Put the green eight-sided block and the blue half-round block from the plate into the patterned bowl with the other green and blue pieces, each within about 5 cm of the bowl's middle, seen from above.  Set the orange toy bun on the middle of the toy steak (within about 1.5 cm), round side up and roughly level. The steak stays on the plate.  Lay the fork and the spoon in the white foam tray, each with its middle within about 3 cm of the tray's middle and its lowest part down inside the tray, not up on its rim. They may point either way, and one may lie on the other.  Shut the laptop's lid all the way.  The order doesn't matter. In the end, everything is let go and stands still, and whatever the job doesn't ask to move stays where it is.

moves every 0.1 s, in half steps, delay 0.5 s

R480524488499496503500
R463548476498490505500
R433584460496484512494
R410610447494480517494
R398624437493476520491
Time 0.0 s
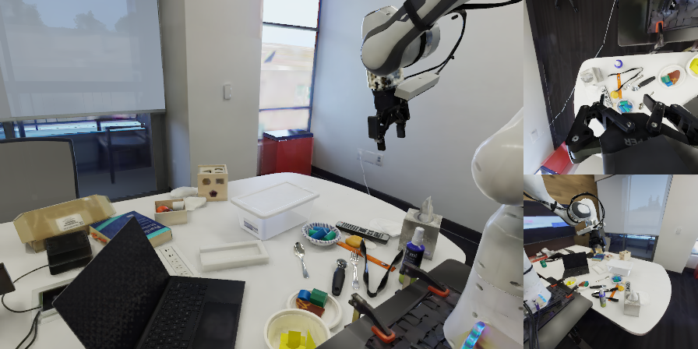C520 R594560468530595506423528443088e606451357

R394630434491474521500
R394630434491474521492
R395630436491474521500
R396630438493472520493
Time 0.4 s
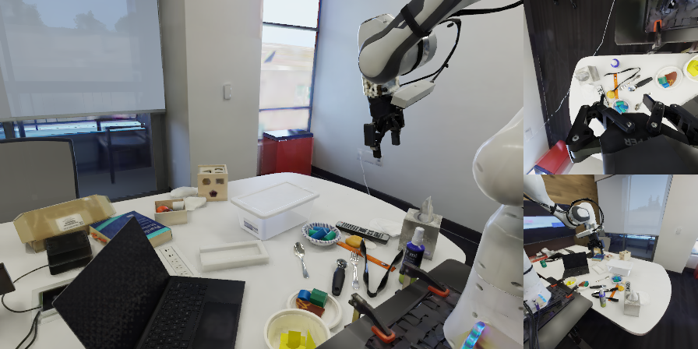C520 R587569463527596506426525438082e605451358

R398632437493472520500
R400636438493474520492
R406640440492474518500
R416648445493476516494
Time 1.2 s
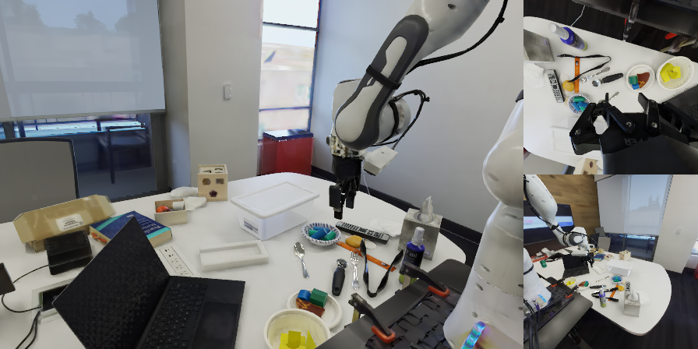C520 R556607443506600502441506419066e591456376

R489652489
R494620500
R496592506
R494556511
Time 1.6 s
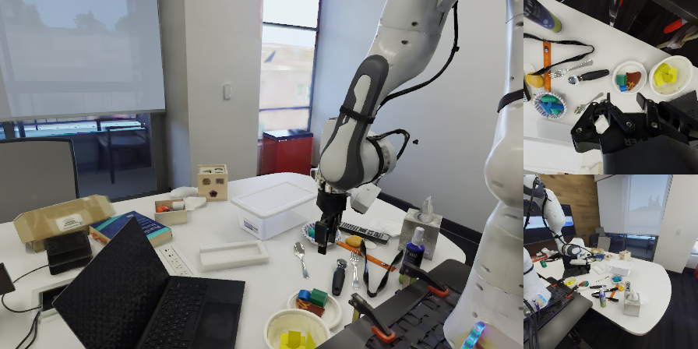C520 R546629433501600500449500414063e577465391

R491528514
R491510514
R493502514
R494500511
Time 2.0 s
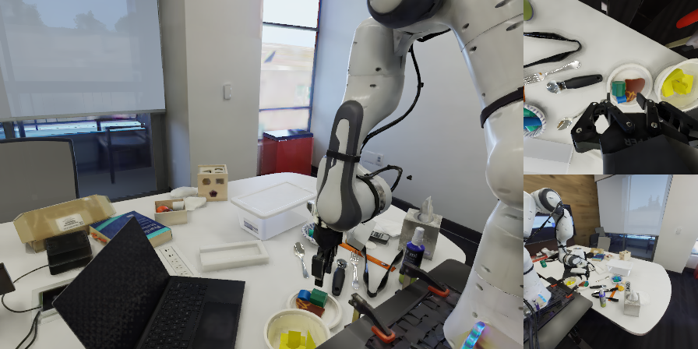C520 R546648430501600498450499414063e567478404

R495500509
R496500506
R497500503
hold
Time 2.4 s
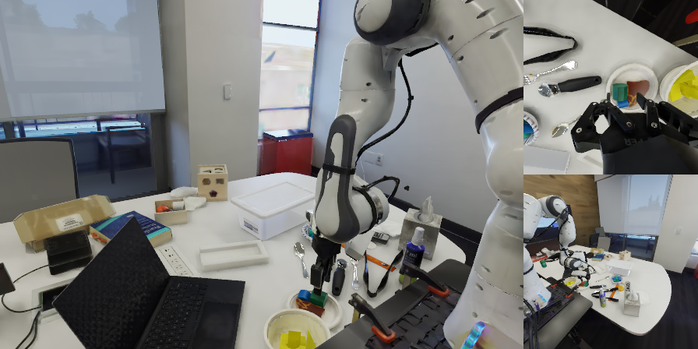C520 R546651430501600499450499413063e564483407

hold
hold
hold
hold
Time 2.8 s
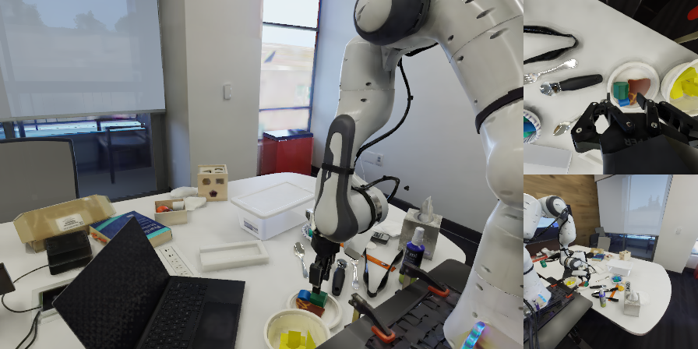C520 R545651431500600500449500414063e564483407

R498518505500496500500
R495534509500492500500
R496546506500492500500
R499554503500494500500
R502550499
R503544497
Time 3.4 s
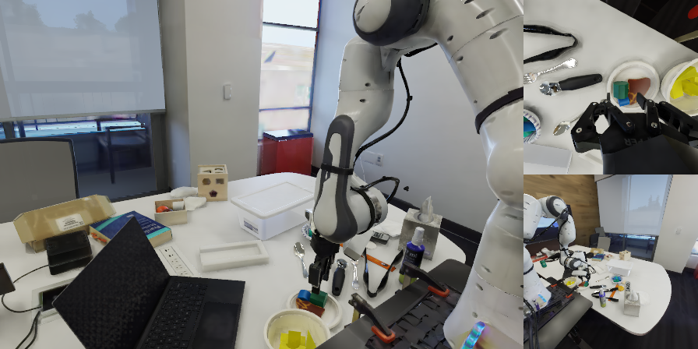C520 R545652431500600500449500414063e563485408

R502528499
R501514502
R499504503
hold
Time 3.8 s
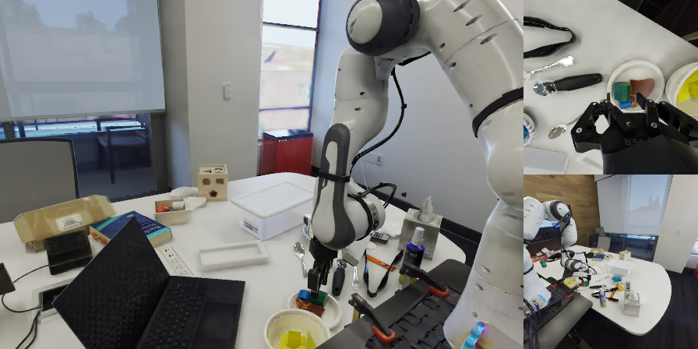C520 R545658431500600500451500413063e561489410

hold
hold
R501498502500496500460
R501498502500496500460
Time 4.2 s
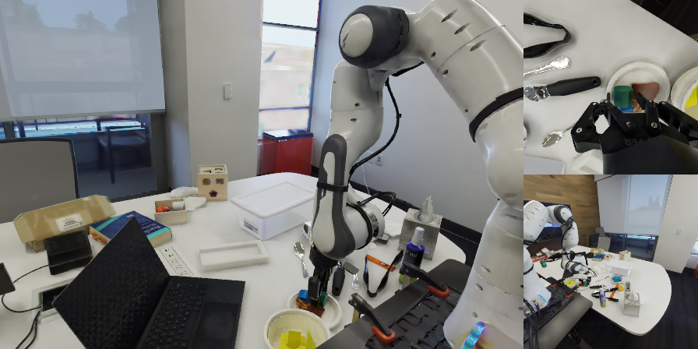C520 R545661431500600500451500413063e560493412

R500498500500498500460
R500498500500500500460
R507470495500500500460
R511442489500500500460
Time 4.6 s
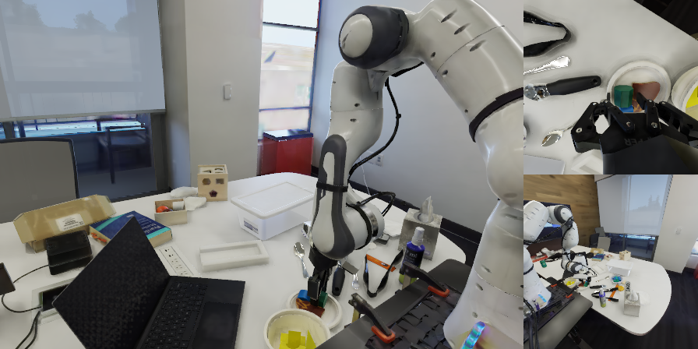C520 R545661431500600500451500413060e560493412

R516402513500502500460
R518368534498502501460
R524372578497508499490
R531388612496512500490
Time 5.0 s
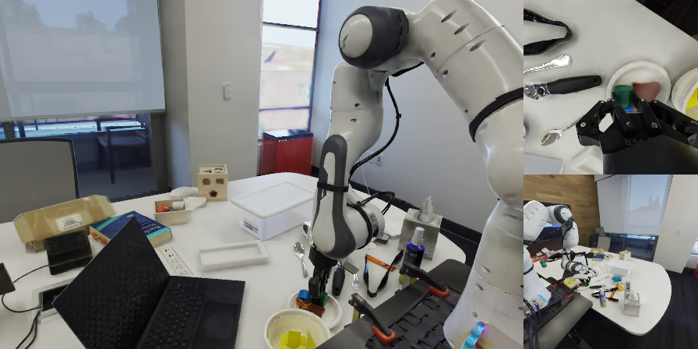C520 R545661432500600500452500412040e561492411

R536420636495516498490
R533448650493516498490
R525470656494516500490
R517482657494516500490
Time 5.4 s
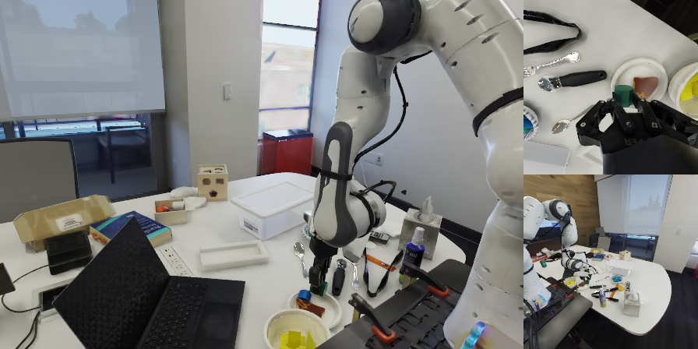C520 R545650438500600502452502412040e566485409

R511488659494516502490
R507496660493516503490
R506500663493516503490
R505502666493518503490
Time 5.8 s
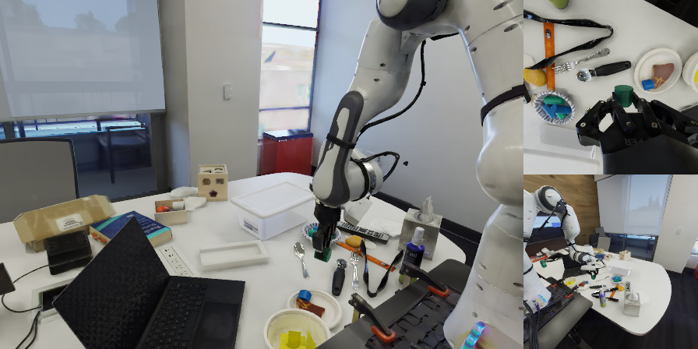C520 R551639461501600503445503417040e576478409

R503506666493518505490
R502512669493518505490
R501538661491516506490
R500566653491512506490
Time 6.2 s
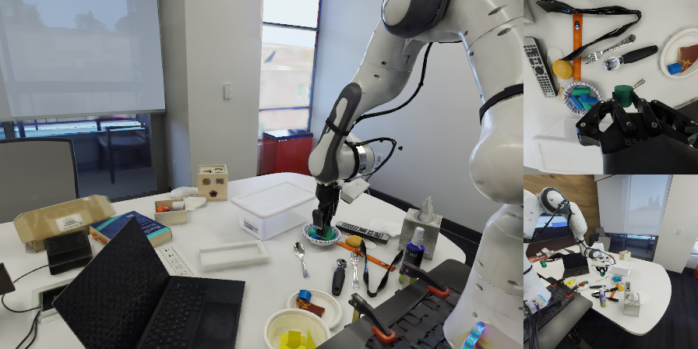C520 R555634485502600503439504421040e581482414

R495596607492508507490
R489614565494506507490
R484606530494504507490
R482584514494504507490
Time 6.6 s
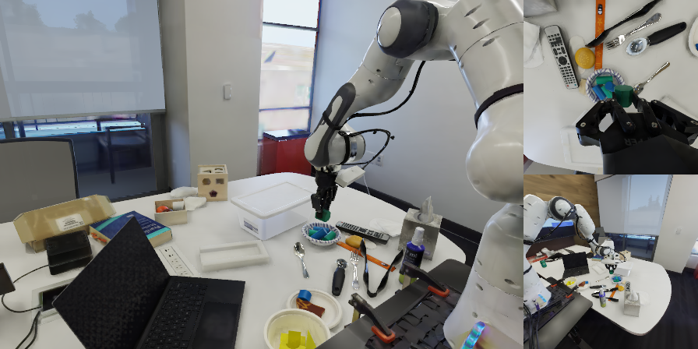C520 R559633509503600503433504426040e583492422

R481552512497504508490
R481532512497504508490
R482516509497504508490
R483508505497504508490
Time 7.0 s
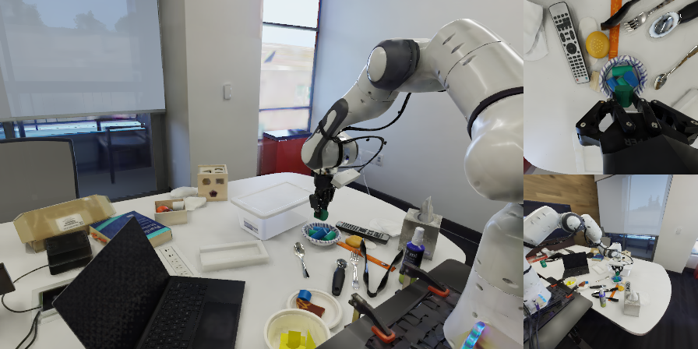C520 R560646521504600501431504428040e583507430

R485506500497504508490
R486504497497504508490
R486504497497504508490
R486504497497504508490
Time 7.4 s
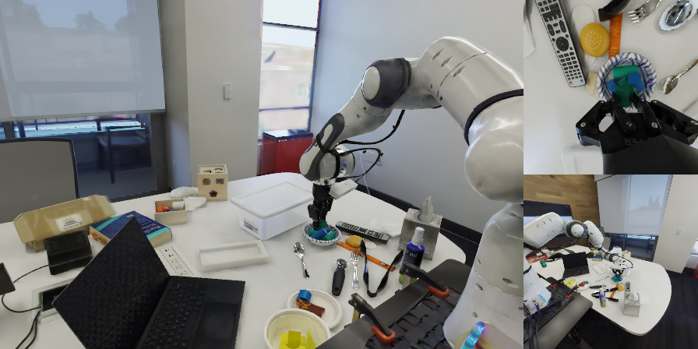C520 R560652523504600501431503428040e582514432

R488504498496502506490
R493504498496502506490
R497504499
hold
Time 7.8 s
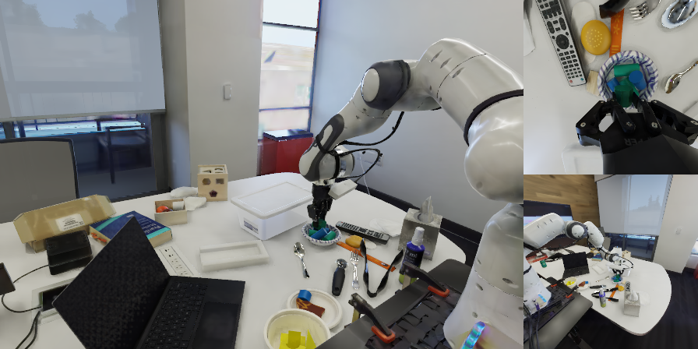C520 R560652523503600501431503428040e582515432

hold
hold
hold
hold
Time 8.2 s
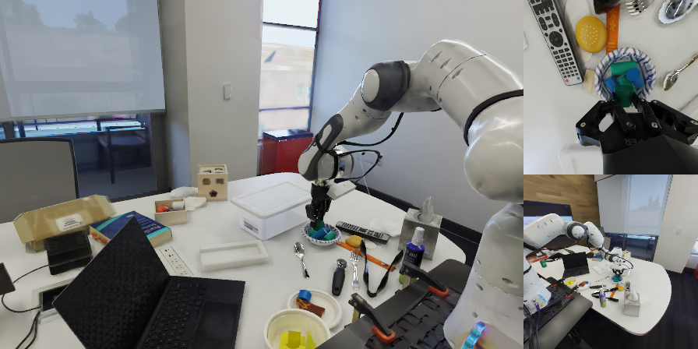C520 R558653523500600500430500429040e583516432

R500500496499500498514
R500500496499500498510
R502468493499500498510
R503434490
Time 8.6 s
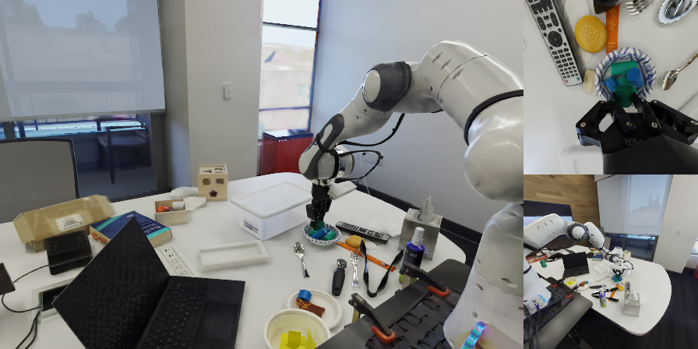C520 R558653523499600500430499429040e583516432

R494398457502498499500
R486372422502494499500
R475390366499486498500
R470416325499480498500
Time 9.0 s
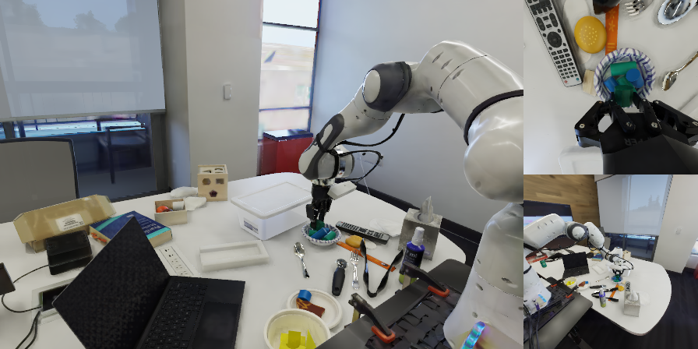C520 R558653523500600499430499429050e583515432

R468450298501476497500
R472472287503472497500
R477482288505470496500
R478482292507470497500
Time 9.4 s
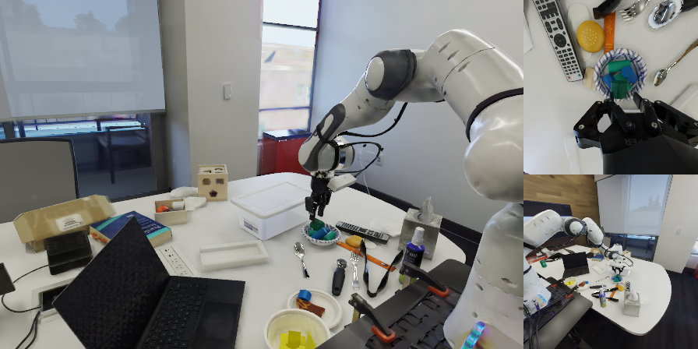C520 R555642519499600499431498427050e583506429

R478478298507470497500
R477476300506472500500
R477474305506474500500
R474476308506476500500
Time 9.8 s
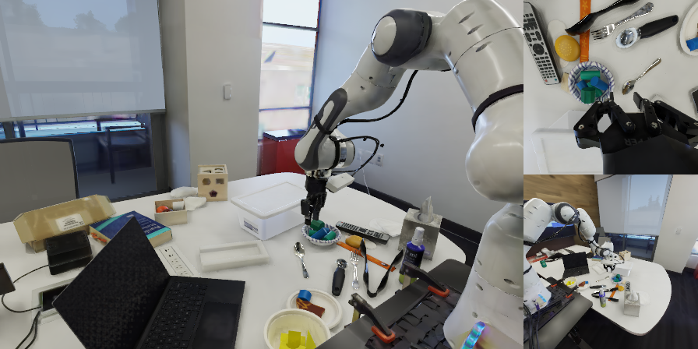C520 R546639493499600497441497419050e580490421

R474494315506478500500
R472512320507482502500
R487544368509488501500
R498570413507496502500
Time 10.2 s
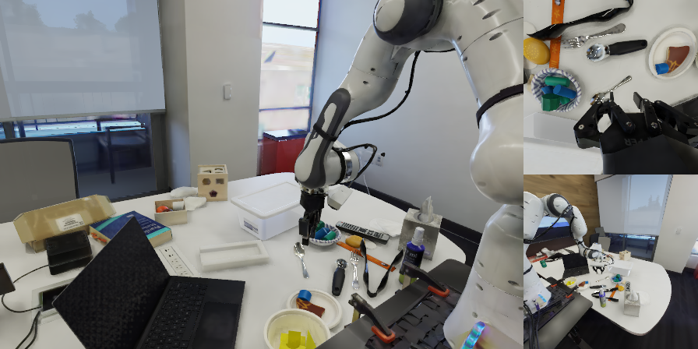C520 R540640465500600497455497411050e575482413

R508572460507500502500
R511570489507502502500
R509546505507504502500
R503522512507504502500
